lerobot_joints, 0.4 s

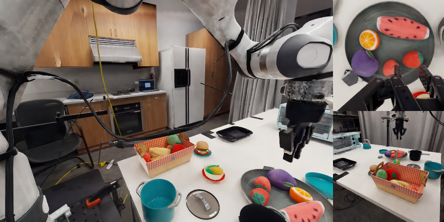R joints -8 34 -19 -96 14 127 -108, 618 -275 197, -1 0 -100, -97 24 1, 34. Camera 120 -323 440, 60 76 -26, 78 -63 -3
{"j1.pos": -7.6, "j2.pos": 33.9, "j3.pos": -19.3, "j4.pos": -95.6, "j5.pos": 13.6, "j6.pos": 127.0, "j7.pos": -107.9, "grip.pos": 38}

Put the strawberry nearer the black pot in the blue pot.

{"j1.pos": -5.6, "j2.pos": 34.7, "j3.pos": -20.7, "j4.pos": -98.2, "j5.pos": 15.5, "j6.pos": 129.9, "j7.pos": -93.6, "grip.pos": 79}
